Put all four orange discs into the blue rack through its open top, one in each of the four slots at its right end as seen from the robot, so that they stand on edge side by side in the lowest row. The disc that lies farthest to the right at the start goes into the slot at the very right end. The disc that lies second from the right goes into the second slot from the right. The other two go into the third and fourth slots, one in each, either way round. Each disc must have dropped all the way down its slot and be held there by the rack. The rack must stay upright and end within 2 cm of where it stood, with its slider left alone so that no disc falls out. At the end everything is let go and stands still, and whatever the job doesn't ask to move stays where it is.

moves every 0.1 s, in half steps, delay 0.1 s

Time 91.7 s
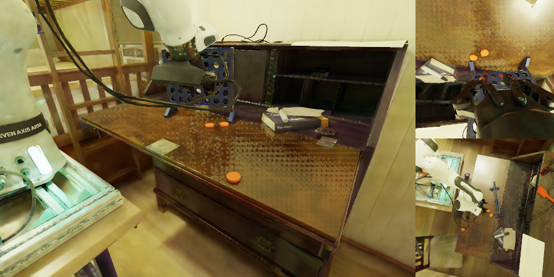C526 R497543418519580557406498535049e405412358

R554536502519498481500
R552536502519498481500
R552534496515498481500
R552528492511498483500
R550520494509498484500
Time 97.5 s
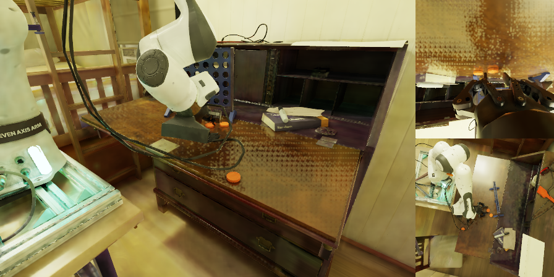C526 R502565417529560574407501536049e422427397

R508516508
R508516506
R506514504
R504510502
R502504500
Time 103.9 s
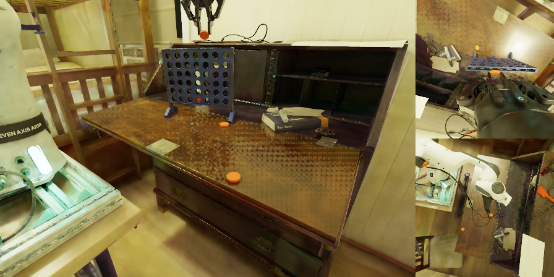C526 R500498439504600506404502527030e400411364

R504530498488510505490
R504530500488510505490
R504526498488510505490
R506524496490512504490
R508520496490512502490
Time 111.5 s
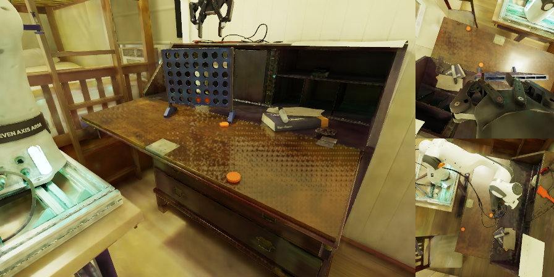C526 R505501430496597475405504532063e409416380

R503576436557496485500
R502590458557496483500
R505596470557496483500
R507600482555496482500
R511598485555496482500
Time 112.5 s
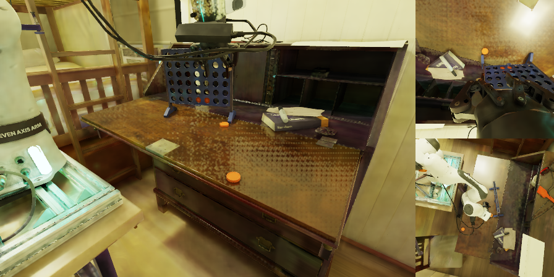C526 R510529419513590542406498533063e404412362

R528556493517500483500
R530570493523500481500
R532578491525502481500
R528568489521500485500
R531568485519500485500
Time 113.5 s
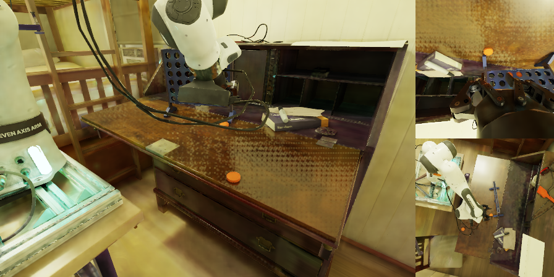C526 R513548421524568569406500534063e417418379

R520536489508502492500
R518534489508502492500
R517536485506502492500
R515538485506502494500
R515534485504502494500
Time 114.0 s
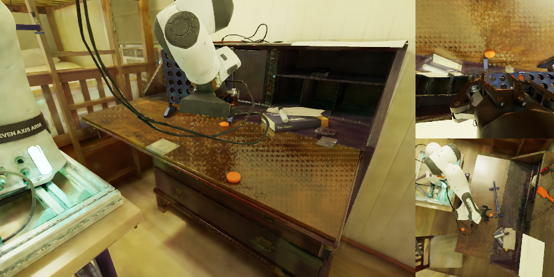C526 R514551421526563573406500534063e421421383

R515528485
R515524485
R515518487
R513516487
R513516487
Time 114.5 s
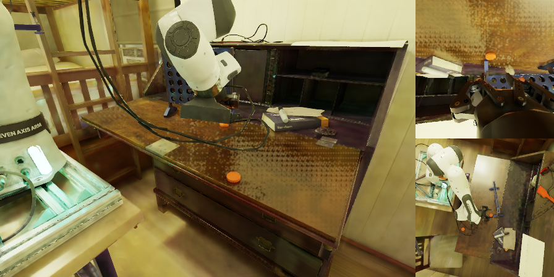C526 R514554421527561575406500533063e423423384

R509516488
R508512490
R504508496
hold
Re502498492
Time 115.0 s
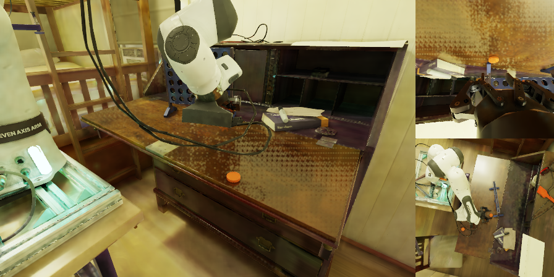C526 R516556419529561574406502535063e425424385

Re502496490
hold
R500496496
R498496496
R498496498
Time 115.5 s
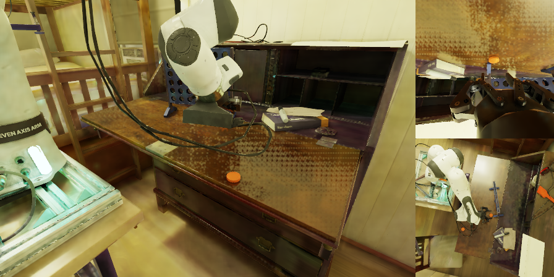C526 R516556419528561574406502534063e426424384

R496496500
R496494500
R496494500
R496494498
R496496498
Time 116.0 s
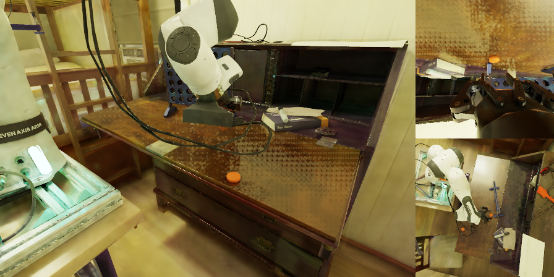C526 R516556419529561574406502535063e426424384

R494500498
R492502498
R492502498
R492502498
R494500500
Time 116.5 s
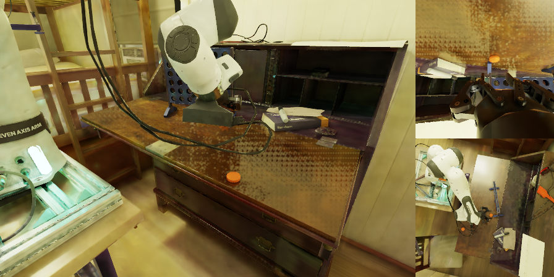C526 R516556419529561574406502535063e425423384

hold
hold
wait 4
R502514500
R502528498
R502540498
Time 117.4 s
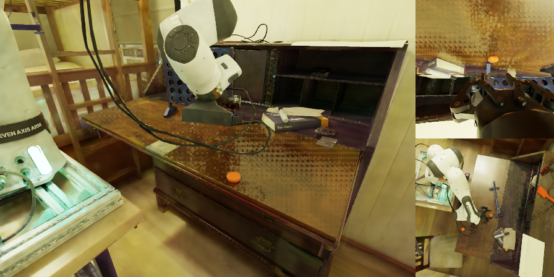C526 R515556419528561574406502534063e425423384

R506548498
R508544500
R512540501
R516536503
R520534505
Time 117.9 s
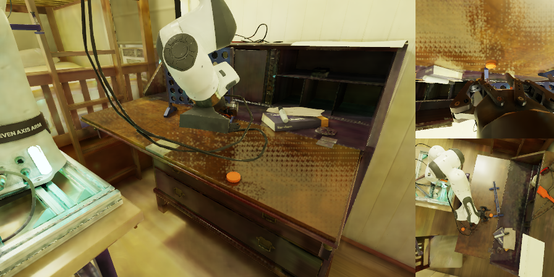C526 R513561418527562573406501534063e427425385

R522534505
R524534505
R524528505
R526526505
R526522505
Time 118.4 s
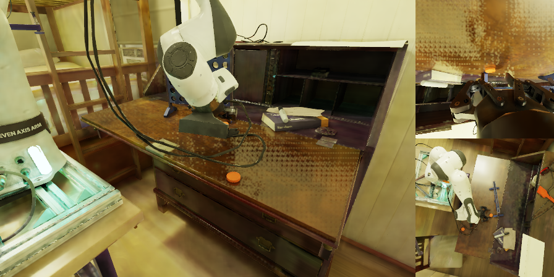C526 R513564418527562573406501534063e429427387

R526518505
R524516505
R524514505504502496500
R524514505504502496500
R520514503
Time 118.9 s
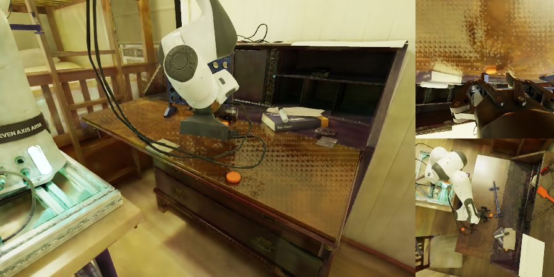C526 R513565419527562574406501534063e430428388

R514514501
R508508502
hold
hold
R498494500
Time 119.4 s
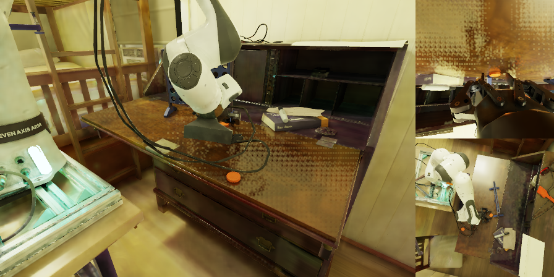C526 R516567419528561574406502534063e433431390

R496494500
R496494500
R496494500
R496494500
R496494500
R496494500
R496494500
R496494500
R496496498
R494498498
R494500498
R496500498
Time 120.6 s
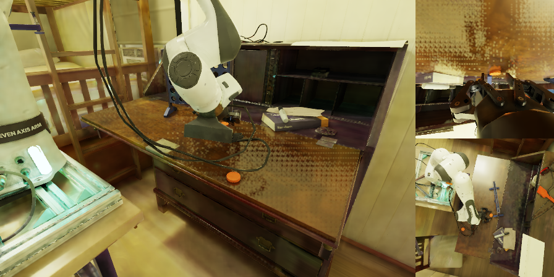C526 R516567419528561574406502534063e432430390

hold
hold
hold
hold
R502502498500500500460
R502502498500500500460
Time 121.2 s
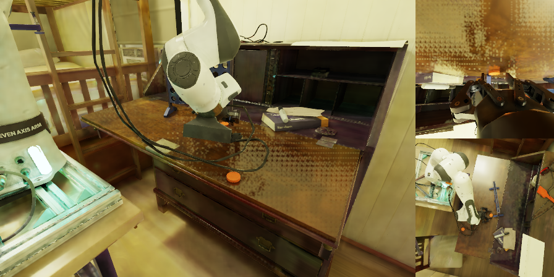C526 R516566419528560574406502535063e432430389

R502502498500500500460
R502502498500500500460
R502502498500500500460
R502502498500500500469
R502502498500500500471
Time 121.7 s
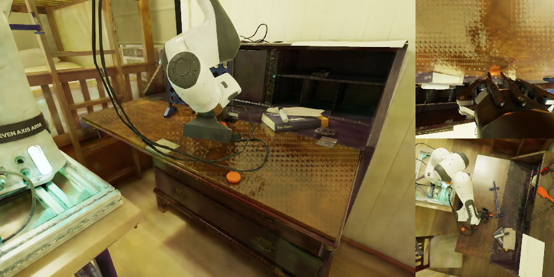C526 R516566419528560574406502535030e432430389

R500502498500500500471
R500502500500498500471
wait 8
R496482498496500502490
R490460494
R475422485480500507490
R461386478468502511490
R445354482459504516490
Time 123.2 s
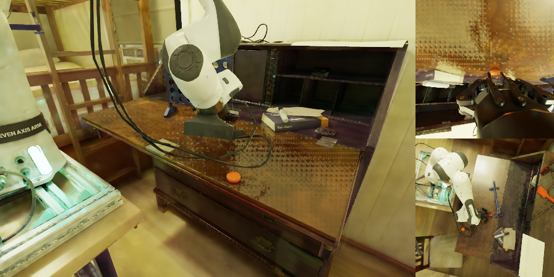C526 R515564417526565571405503531030e429427387

R436338491459506516490
R458408506488508507490
R456416502492510504490
R464458490494510504490
R463450482480508511490
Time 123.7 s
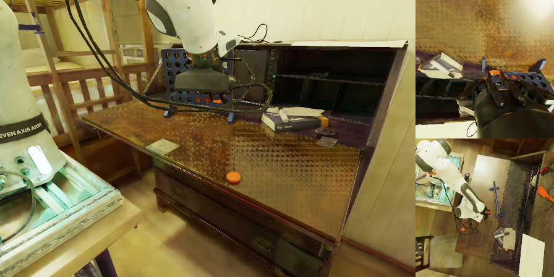C526 R510545416521579558405503530030e411415372

R468440497482508509490
R466420506480508509490
R468418509484510505490
R465402514480510507490
R468414511484510503490
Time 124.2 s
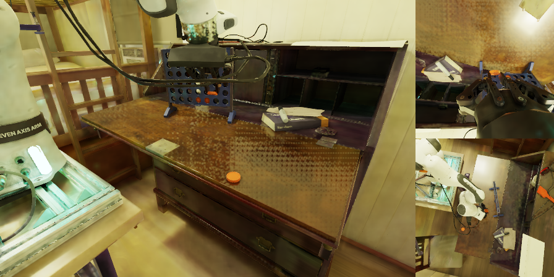C526 R505536413515588545404502528030e403412361

R466394512478510507490
R467380523470508511490
R471362533463508514490
R494354554459508514490
R511358570457508514490
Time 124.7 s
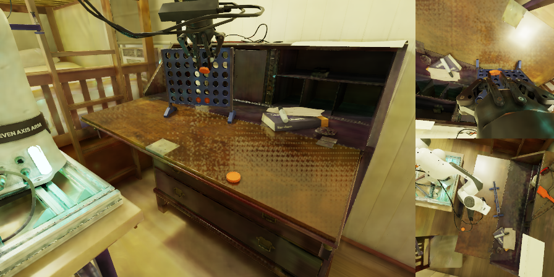C526 R499518416509596526404502528030e393411354

R529392577462510512490
R541428576468510509490
R547462570474508507490
R545480562480508507490
R539486556484506505490
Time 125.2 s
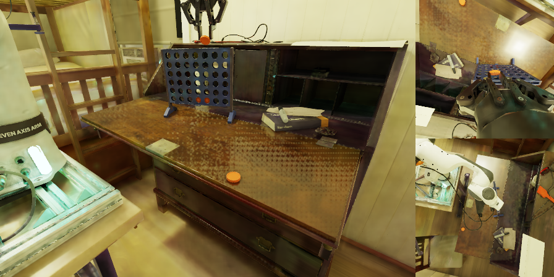C526 R501501426503600507404501528030e396411361

R528486547488506503490
R522490543492506500490
R518494539496506500490
R514498537498506498490
R512500538
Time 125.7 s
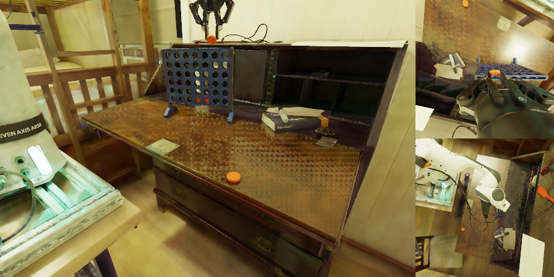C526 R506501430501600501404501528030e403412368

R512502540
R512502542
R512500540
R510498536502506498490
R508494534502506498490
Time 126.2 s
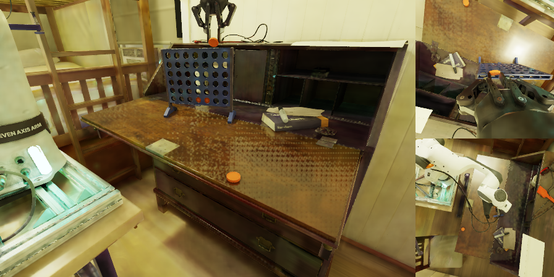C526 R507503432501600499404501528030e405413370

R505492532502506498490
R503490532504506498490
R501490532504506498490
R501492528
R501496522
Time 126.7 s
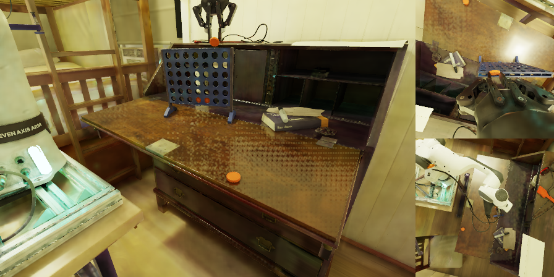C526 R508502434502600500405502530030e405413371

R501500514
R500502506
hold
hold
hold
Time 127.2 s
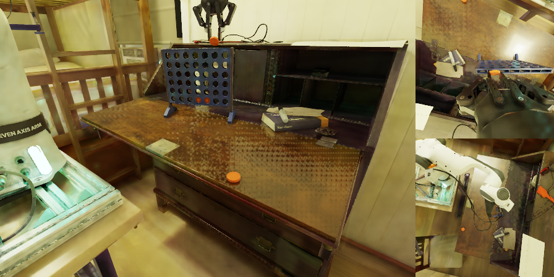C526 R508502436502600500405502531030e406413372

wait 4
R500506494
R500512492
R500516492
R498522490
R496524492498498502490
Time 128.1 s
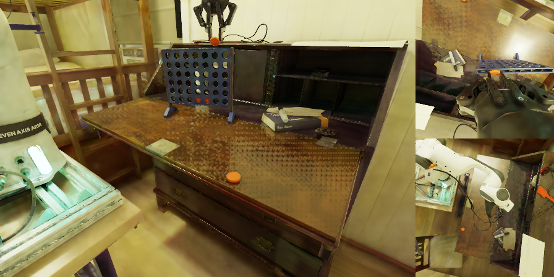C526 R509502436502600501405502532030e406413372

R494522492496498502490
R496518496484498505490
R496514496474498507490
R498510498464498512490
R500508502456500512490
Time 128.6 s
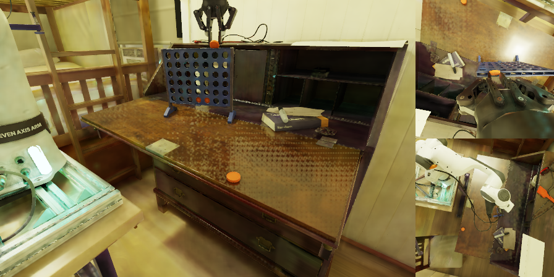C526 R508505435500600497405501531030e408414374

R504508506452500512490
R506508504450500512490
R506506504452500512490
R508504502454502510490
R508502502466502506490
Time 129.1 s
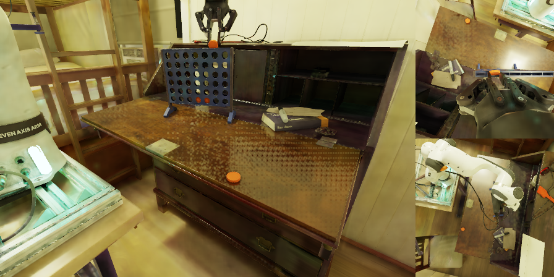C526 R507505436492596474405500530030e415419384

R508500500476502503490
R506500498484502501490
R504498494488502499490
R504498494490500498490
R504498494490500498490
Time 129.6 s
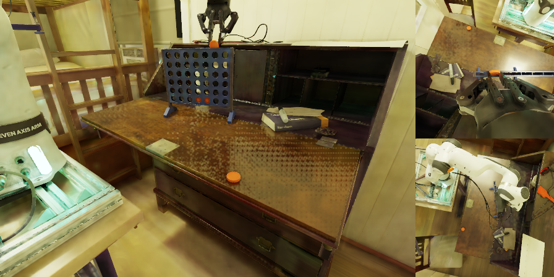C526 R508506436489593466405500531030e419423390

R504498494492500498490
R504496496494500498490
R502496496
R500496496
R498496498
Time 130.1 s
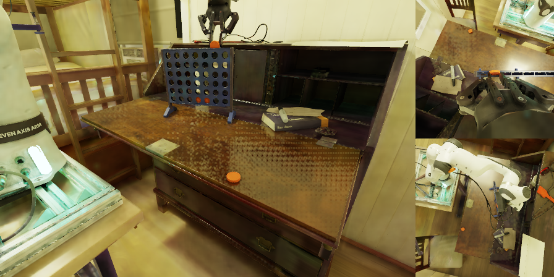C526 R509506436490592462405502531030e420423391

R498496500
R498496500
hold
hold
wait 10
R496498500502500500533
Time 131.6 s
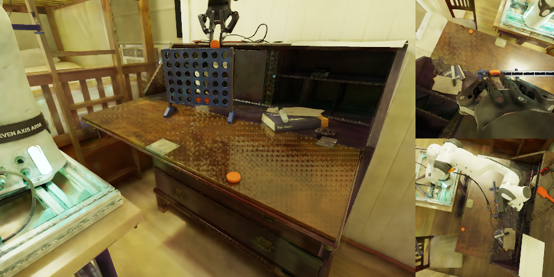C526 R509506436490592462405502531030e420423391

R496498500502500500533
R495484486504500500533
R497472474504502498524
R498474444512506493515
R498482418519510487506
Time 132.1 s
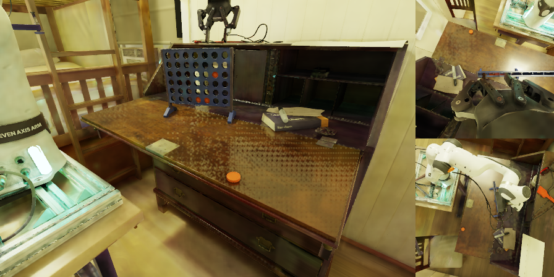C526 R509503435490592463405503531060e419422389

R498492406525510483500
R496508400529512481500
R492522400531512479500
R488532406529512479500
R488542408531512479500
